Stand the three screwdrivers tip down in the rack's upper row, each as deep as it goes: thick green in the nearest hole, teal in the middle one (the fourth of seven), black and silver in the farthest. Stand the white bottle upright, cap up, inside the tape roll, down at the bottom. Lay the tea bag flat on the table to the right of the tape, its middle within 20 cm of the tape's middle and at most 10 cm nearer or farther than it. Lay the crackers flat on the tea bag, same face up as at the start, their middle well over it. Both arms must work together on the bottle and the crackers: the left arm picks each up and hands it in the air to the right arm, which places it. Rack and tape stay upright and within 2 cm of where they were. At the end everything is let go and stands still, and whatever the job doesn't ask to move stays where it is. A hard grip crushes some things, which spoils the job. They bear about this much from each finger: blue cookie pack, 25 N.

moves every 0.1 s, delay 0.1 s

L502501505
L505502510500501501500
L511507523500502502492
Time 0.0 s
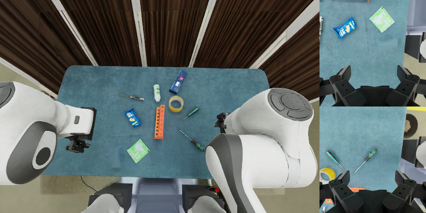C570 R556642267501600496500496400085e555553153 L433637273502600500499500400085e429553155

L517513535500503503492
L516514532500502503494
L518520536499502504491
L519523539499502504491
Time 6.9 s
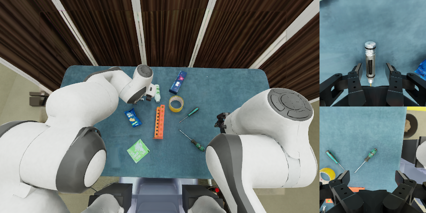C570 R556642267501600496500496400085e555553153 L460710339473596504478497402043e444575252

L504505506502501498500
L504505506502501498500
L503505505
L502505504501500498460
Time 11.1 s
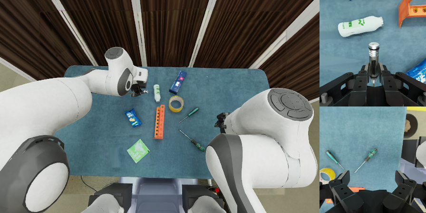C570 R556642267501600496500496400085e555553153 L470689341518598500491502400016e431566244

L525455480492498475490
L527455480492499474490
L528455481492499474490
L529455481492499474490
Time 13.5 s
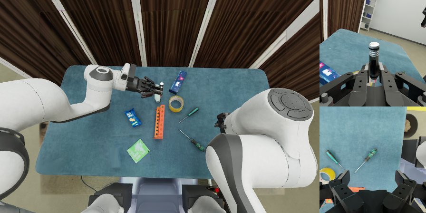C570 R556642267501600496500496400085e555553153 L500662329595530488497470405016e412570246

L509481496502504494490
L509480496502504494490
L509480496502504494490
L507483498502503495490
L505488499501502497490
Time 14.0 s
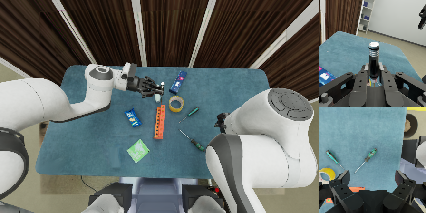C570 R556642267501600496500496400085e555553153 L501659328595527486494471405016e412570246

L502494499
L500498499
hold
hold
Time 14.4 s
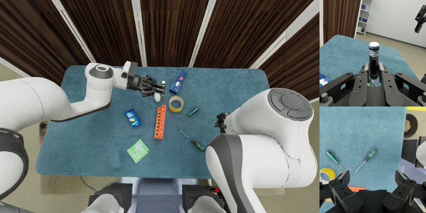C570 R556642267501600496500496400085e555553153 L502656328596525485492472404016e412570246

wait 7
L502502499
L503502498
L506502498
L509502498
L510502499
L510503499500499502490
L507503500
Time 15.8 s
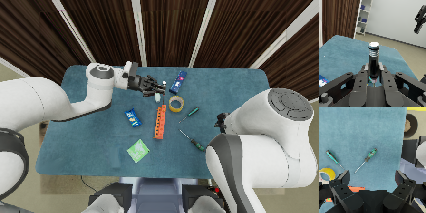C570 R556642267501600496500496400085e555553153 L504656328596525484492471405016e413570246

L505504501
L503504502
L502504502
L502504502
L502504502
L502504501
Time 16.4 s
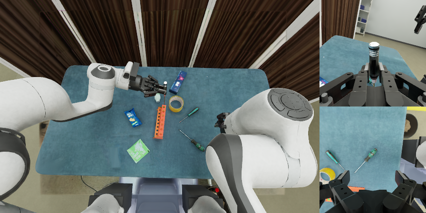C570 R556642267501600496500496400085e555553153 L504656327596525484492471405016e413570246

L502502501
hold
hold
hold
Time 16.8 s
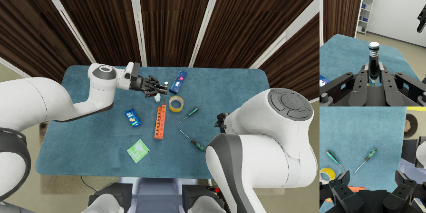C570 R556642267501600496500496400085e555553153 L505657328595526485493472404016e414570246

hold
hold
hold
hold
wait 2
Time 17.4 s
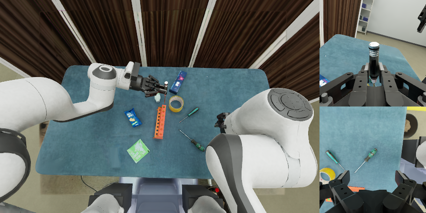C570 R556642267501600496500496400085e555553153 L505657328595527486493472404016e414570246

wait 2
L499501498
L499501496
L499502494
L498501493
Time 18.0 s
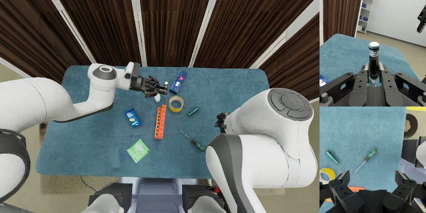C570 R556642267501600496500496400085e555553153 L505657327595527485493471405016e414569245

L498501495
L498500497
L498500499
hold
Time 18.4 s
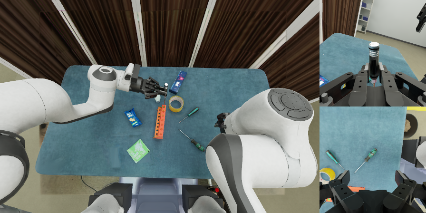C570 R556642267501600496500496400085e555553153 L505658326595527485494470405016e414569245

hold
hold
hold
hold
hold
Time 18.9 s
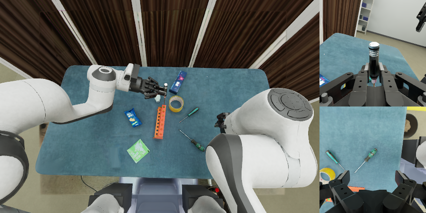C570 R556642267501600496500496400085e555553153 L505658326595527486494471405016e414568244

hold
hold
hold
hold
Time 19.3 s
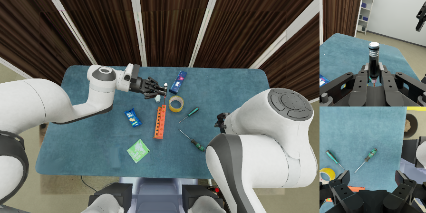C570 R556642267501600496500496400085e555553153 L505658326595527485493471404016e414568244

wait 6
L501501500
L500502500
L500503500
L500503500
L500504500
L500505500499500500490
L500507500
L499508500
L499509500
L499510500
L499510500
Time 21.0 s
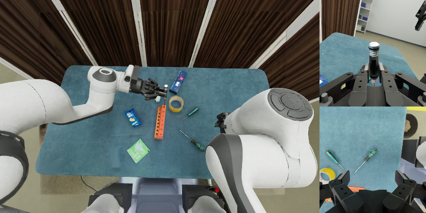C570 R556642267501600496500496400085e555553153 L505659324595527485493471405016e414568244

L499510501
L499509502
L499508503
L499508503
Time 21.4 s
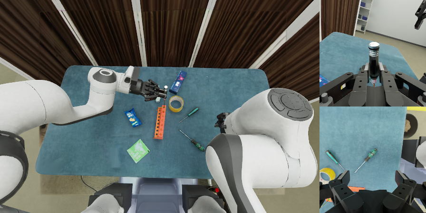C570 R556642267501600496500496400085e555553153 L505659324595527485493471405016e414569245

L499507504
L499506503
L500504503
L500502503
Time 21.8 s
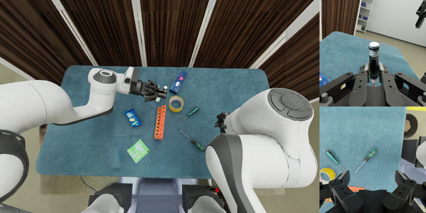C570 R556642267501600496500496400085e555553153 L504661324595527485494470405016e413569245

L501500503
L501499503
L501498503
L501499502
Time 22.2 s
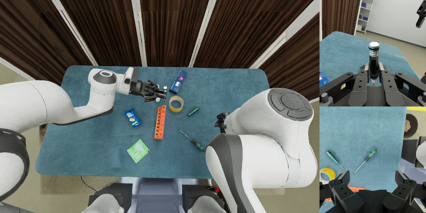C570 R556642267501600496500496400085e555553153 L504661324595526485494470405016e413570245

hold
hold
hold
hold
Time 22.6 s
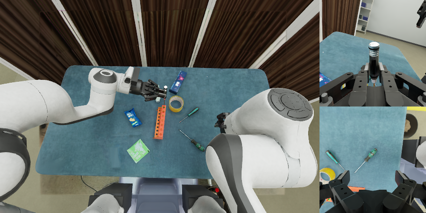C570 R556642267501600496500496400085e555553153 L505661325595527485494471405016e413570246

hold
L500503499
L500507497
L500514494
L499520492
L499525489
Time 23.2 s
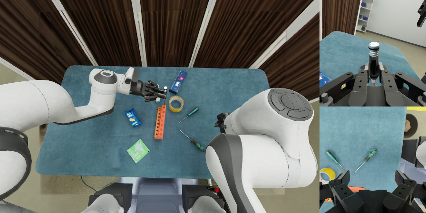C570 R556642267501600496500496400085e555553153 L505663324595526485494470405016e413571246

L498527487
L498527486
L498526486
L499522487
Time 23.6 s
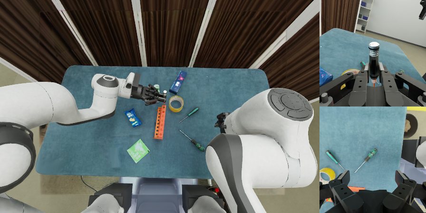C570 R556642267501600496500496400085e555553153 L504670322595526485494470405016e412573249

L499518489
L499514490
L499512492
L499512492
